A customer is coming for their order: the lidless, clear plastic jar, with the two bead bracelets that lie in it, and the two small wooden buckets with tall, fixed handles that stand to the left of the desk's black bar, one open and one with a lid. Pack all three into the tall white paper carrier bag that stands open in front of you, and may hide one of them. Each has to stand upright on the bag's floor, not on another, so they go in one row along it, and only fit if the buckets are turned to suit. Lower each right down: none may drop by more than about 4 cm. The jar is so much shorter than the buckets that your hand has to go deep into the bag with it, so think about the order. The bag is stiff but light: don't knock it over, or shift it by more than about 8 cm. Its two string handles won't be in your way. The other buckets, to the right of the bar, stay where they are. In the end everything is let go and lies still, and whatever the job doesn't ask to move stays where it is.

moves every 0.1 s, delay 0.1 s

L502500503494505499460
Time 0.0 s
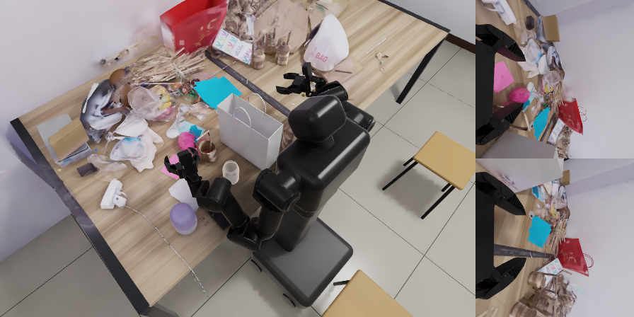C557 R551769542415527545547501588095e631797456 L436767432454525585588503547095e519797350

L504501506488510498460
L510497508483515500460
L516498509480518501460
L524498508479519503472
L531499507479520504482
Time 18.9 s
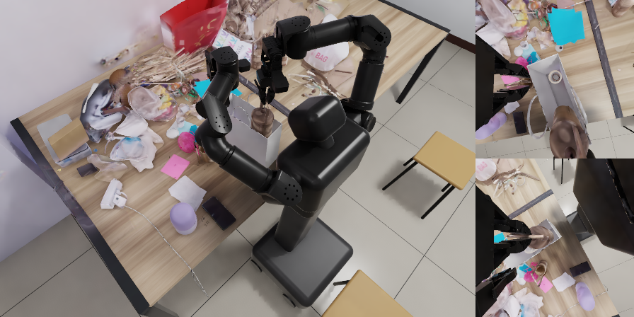C557 R531722457500600499404499473008e616658476 L488744476503600499546498411019e482685393

R503544501
R505545499
R506546497
R508547496
R508547496
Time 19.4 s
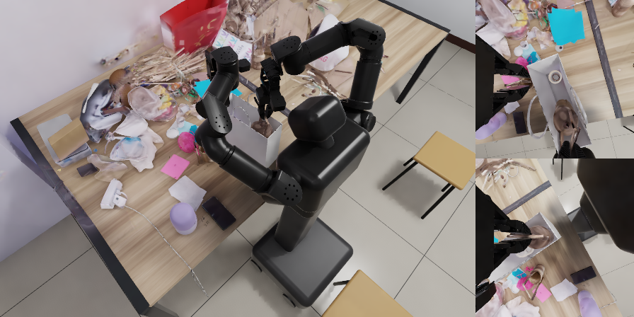C557 R532744457499600499404499473008e613660479 L488744476503600499546498411019e482685393

R509545496e488508510
R509543496e487509511
R507539495
R506536497
R504528498
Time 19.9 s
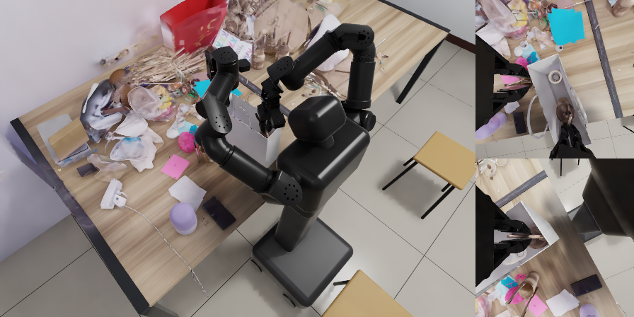C557 R534767455500600499404499473008e606663482 L488744476503600499546498411019e482685393

R504522499
R502512500
R502505500e499504505
Re501503505
hold
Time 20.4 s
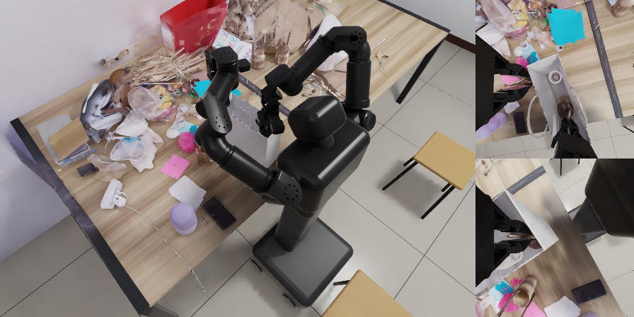C557 R535772455500600499404500473008e602665483 L488744476503600499546498411019e482685393

hold
hold
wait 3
R500500500500499500519
R500500500500499500519
R500500500499500500516
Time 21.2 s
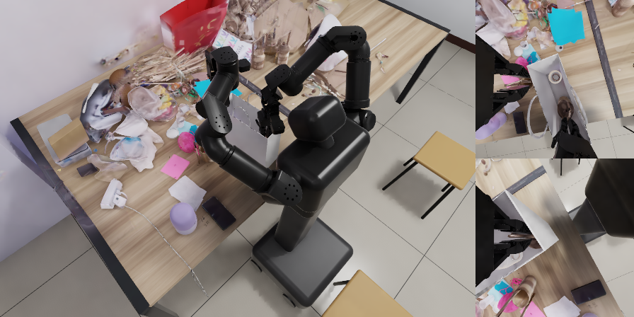C557 R535772455501600499404500472015e602665484 L488744476503600499546498411019e482685393

R500500500499500500506
hold
hold
hold
R500484500 L490505493500496500521
R500468500 L480509485500492499521
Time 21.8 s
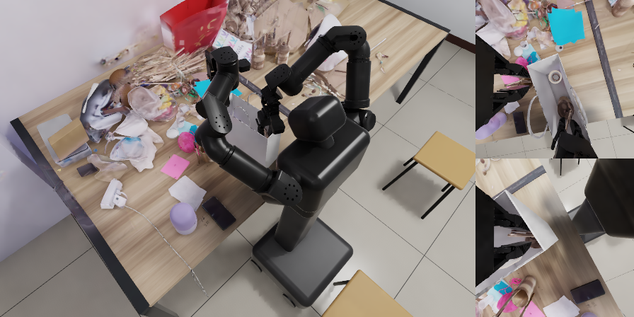C557 R536772455501600498404501472025e604665484 L487745476503600500547498412022e481686392

R497452500 L471518480501488498515
R498445500 L469525480501487499506
R502442504 L469532478501487498500
R507443508 L469535479501488498500
R523455520 L473532480501490498500
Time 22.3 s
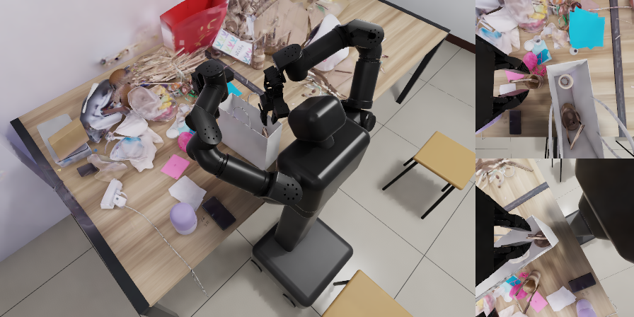C557 R538747456502600498404502472025e616663483 L472755467504600504564500423040e474690383

R536466530e553518518 L478528482500492499500
R545482534e556527522 L483521485500493499500
R546492533 L486517487501495499500
R542501529 L493510492
R536506525 L498505496
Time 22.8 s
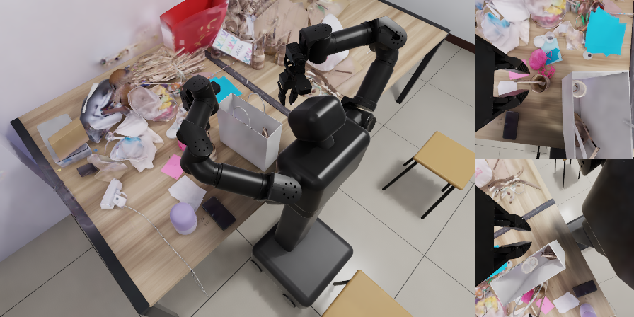C557 R557735472501600499404500472025e640673490 L462765460505600506573501432040e469696376

R528508519 L501502499
R522507514
R512504507
R503501501e505500497
Re502496496
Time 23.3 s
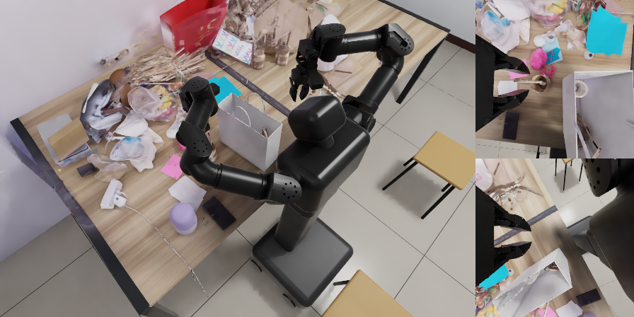C557 R569738480501600498404500472025e653684494 L462766459505600506573501432040e469697375

hold
hold
hold
L500510500
L501519500
L502525500
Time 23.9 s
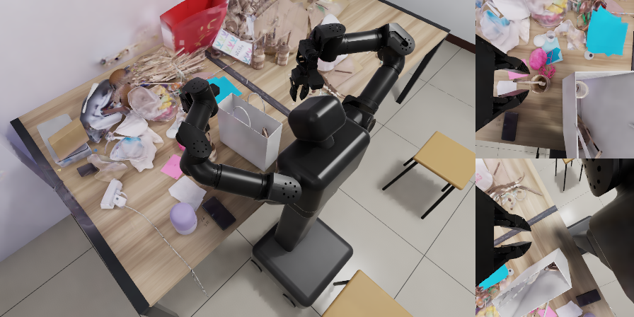C557 R569738480501600498404500472025e653683494 L462769460505600507573501432040e468698376

L502525501
L502521500
L502516500
L501508500499499500460
L501503500499499500460
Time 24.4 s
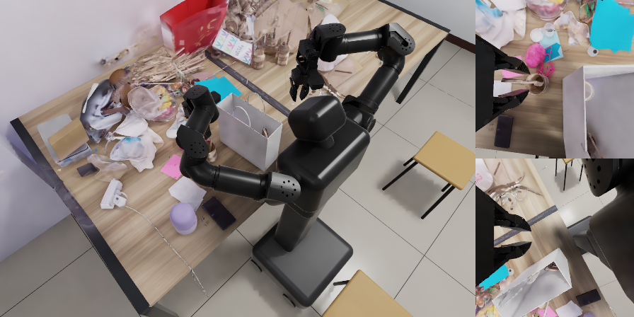C557 R569738480501600498404500472025e653683493 L463779460505600506574500433030e467703377

L501500501500500500471
L500500501500500500490
L500500500500500500494
L500500500500500500494
L500500500500500500494
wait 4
L501489500500502500494
L502478500500504500494
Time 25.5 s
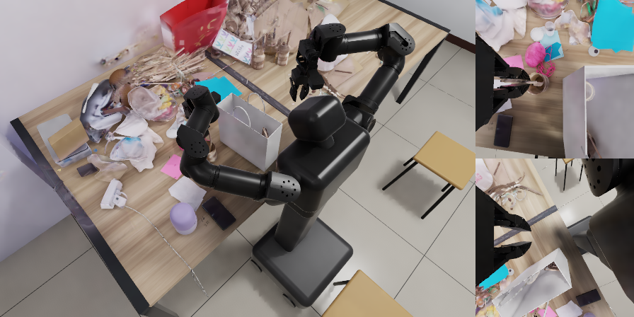C557 R569738480501600498404500472025e653683493 L463779460505600505574500432007e467702377

L502465502501507500494
L503459501501508501494
L505451500501509501494
L509445499501511501494
L511440499501512501494
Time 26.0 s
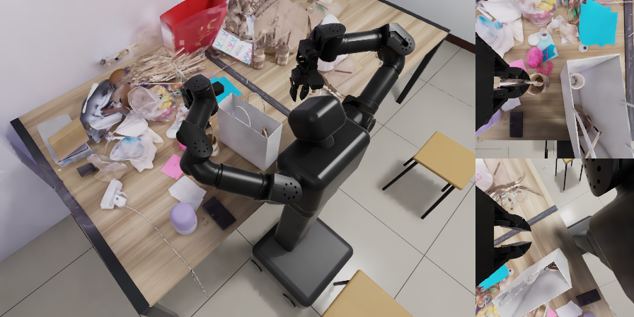C557 R569738480501600498404500472026e653683493 L467758459507600504561499421007e470694374

L514438498501513501494e508481494
L515437498501513501494e509481495
L517438497502512501494
L518438497502512501494
L520438496501512500494
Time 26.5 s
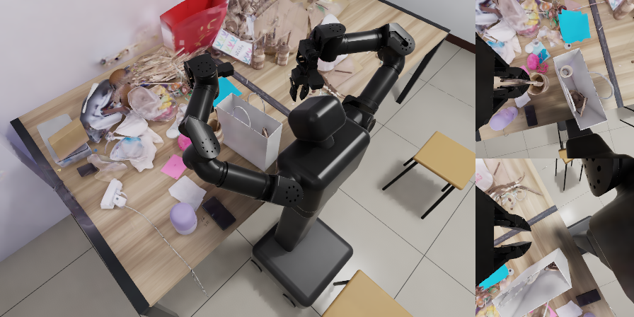C557 R569738480501600498404500472026e653683493 L475730457507600502543499410007e475684373

L525442500501512500494
L530444503502513501494e530466506
L539457513501515501494e534466514
L541467522501514502494
L541487527500513501494
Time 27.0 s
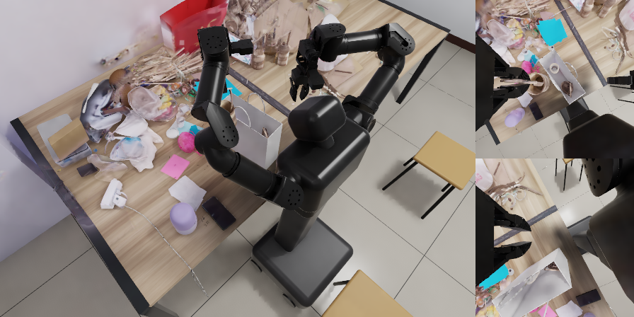C557 R569738480501600498404500472026e653683493 L494704461508600501516499401007e487672379

L538497529501512501494
L533504527501511500494
L528507524500509500494
L521506518500507500494e515499518
L517505515500506499494e514498513
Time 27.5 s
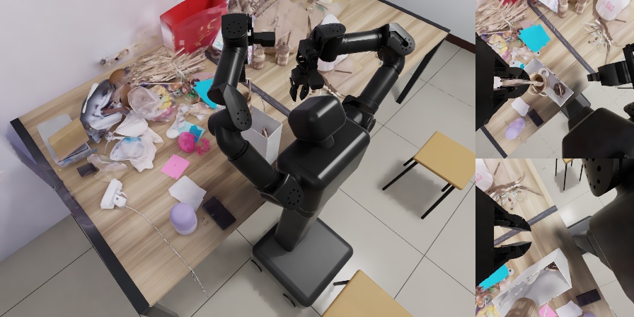C557 R569738480501600498404500472026e653683493 L509705473508600500499500400007e495670391

L506500507
L501498502
L499498500
hold
hold
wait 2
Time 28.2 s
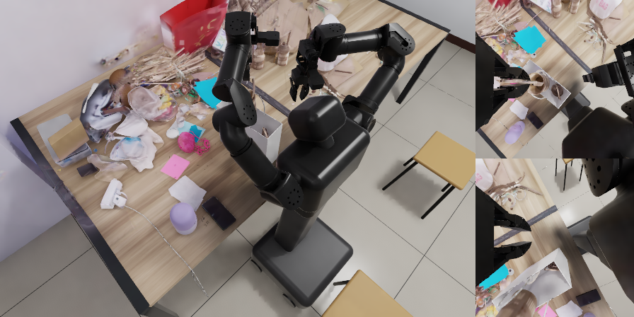C557 R569738480501600498404500472026e653683493 L512706476508600499496500400007e498670394

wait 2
L500508501
L499516502
L499524501
L499529500
L500537499
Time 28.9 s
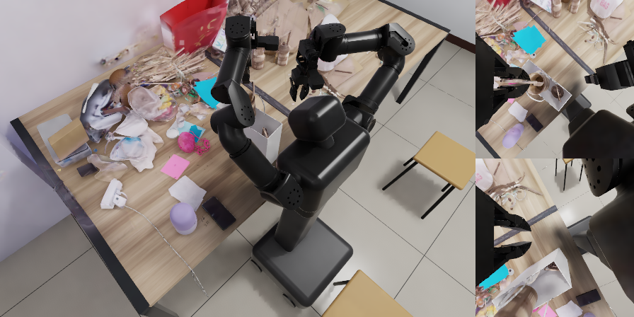C557 R569738480501600498404500472026e653683493 L511712476508600500496501400007e496670393

L500543498
L500547497
L499548498
L500545498
L500543497
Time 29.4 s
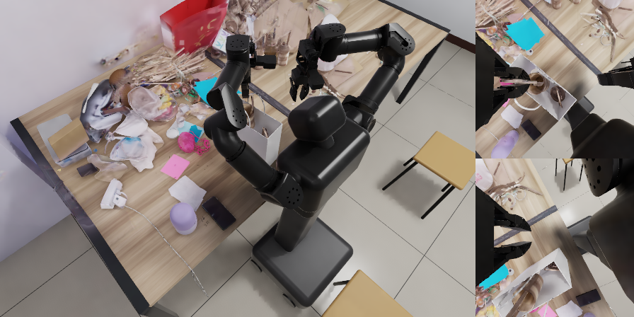C557 R569738480501600498404500472026e653683493 L511733477508600501496501400007e490674392

L500538498
L500534498e486518504
L500531498e485519504
L503531498
L503532498
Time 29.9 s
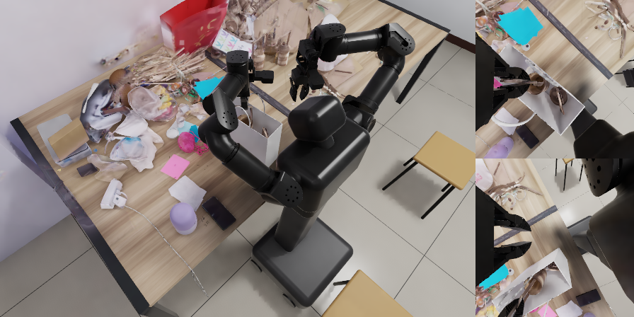C557 R569738480501600498404500472026e653683493 L511751476508600500496500400007e485681393

L503533496
L504534495
L505535495e489519505
L505534495e489521505
L507533495
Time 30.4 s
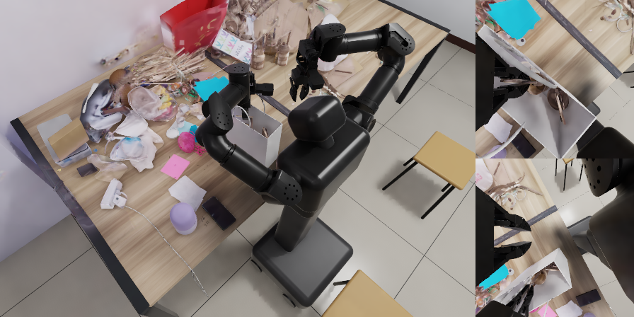C557 R569738480501600498404500472026e653683493 L512767475507600500496500400007e482687395

L504526497
L502522497
L501512498
L501505498e497507501
Le497505500
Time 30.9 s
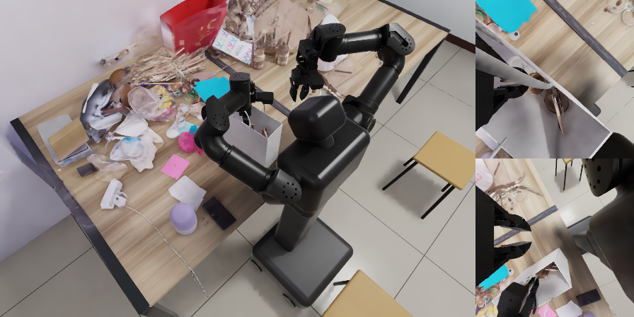C557 R569738480501600498404500472026e653683493 L514776474508600500496500400007e480692397

L502502499
L502501499
L501501499
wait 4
L500500500500500501518
L500500500500500501518
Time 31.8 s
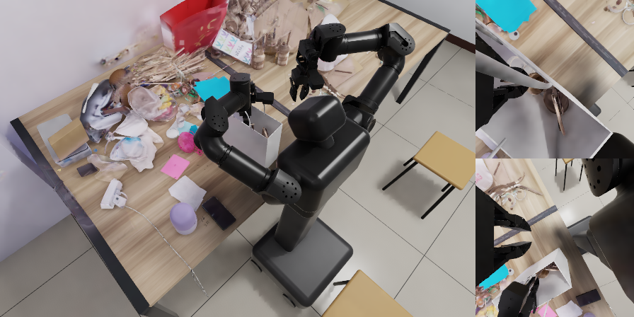C557 R569738480501600498404500472026e653683493 L514777474508600500496500400008e479693397

L501495500500500500515
L500490500501500500506
L499482501
L499477500
L500469501
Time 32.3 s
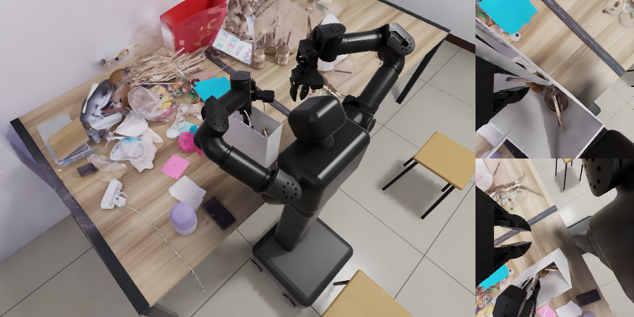C557 R569738480501600498404500472026e653683493 L514771474508600500496500400023e480691396

L500463502e500494495
L499456503e501494495
L500453502
L499450502501500500537
L499448503501500500537
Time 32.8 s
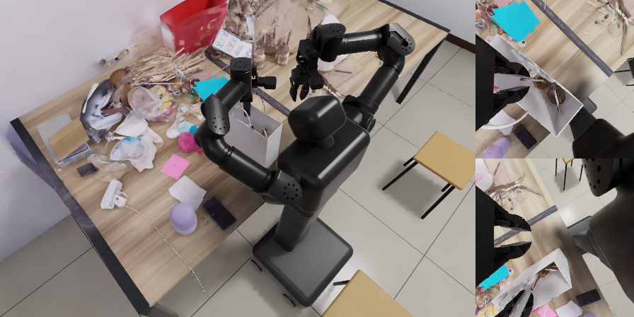C557 R569738480501600498404500472026e653683493 L514752473508600499495499400028e481686393

L500453503501500500527
L501457502501500500510
L501465501
L501470502
L500484502
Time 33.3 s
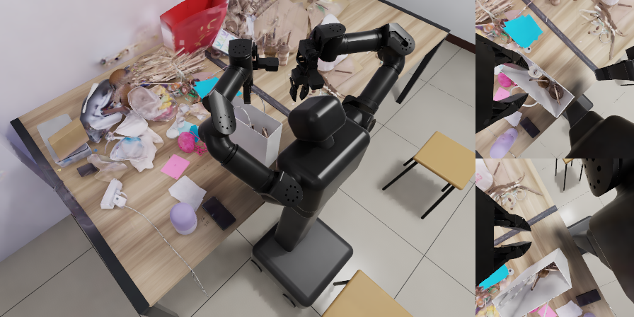C557 R569738480501600498404500472026e653683493 L514729474508600499495500400059e485680392

L500494501
hold
hold
hold
hold
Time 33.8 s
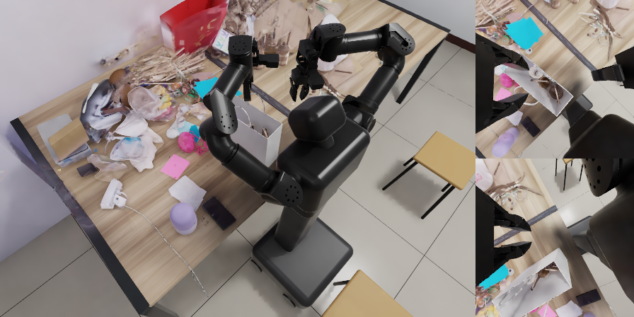C557 R569738480501600498404500472026e653683493 L514728474508600500496500400059e486679392

hold
hold
hold
hold
hold
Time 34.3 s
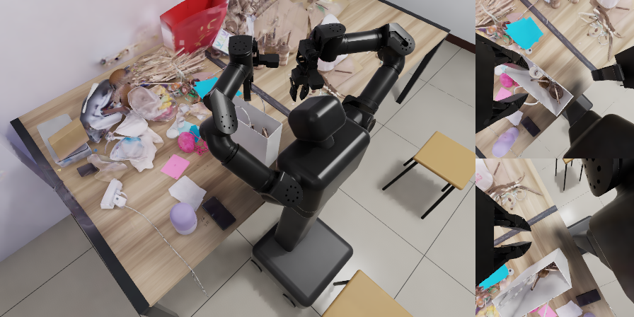C557 R569738480501600498404500472026e653683493 L514728474508600500496500400059e486679392

hold
hold
hold
hold
hold
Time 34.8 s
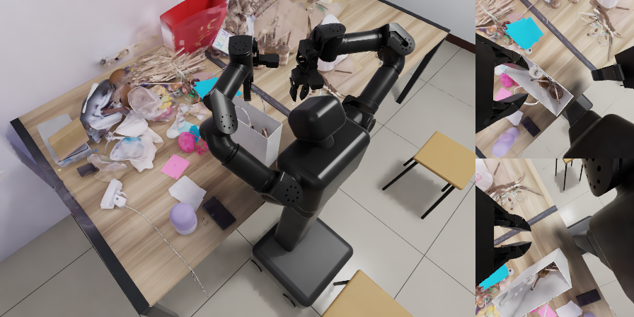C557 R569738480501600498404500472026e653683493 L514728474508600500496500400059e486679392

done
